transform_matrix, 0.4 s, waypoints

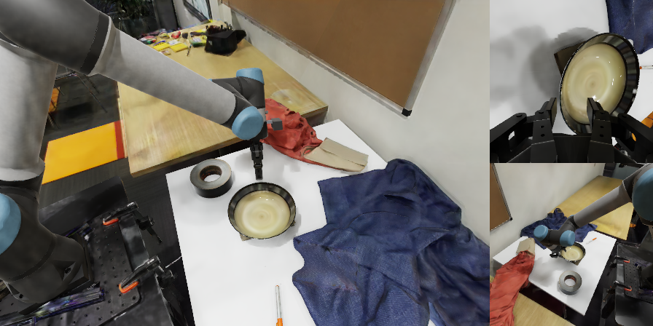R 584 -20 113, -25 -43 -87, -43 -75 50, 38. Camera 308 -492 711, 31 63 -71, 84 -53 -10
matrix: 0.866 -0.432 -0.252 0.584 -0.501 -0.751 -0.431 -0.020 -0.003 0.500 -0.866 0.113; gripper: 0.038

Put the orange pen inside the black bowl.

matrix: 0.585 -0.768 -0.262 0.550 -0.808 -0.522 -0.274 -0.139 0.073 0.372 -0.925 0.112
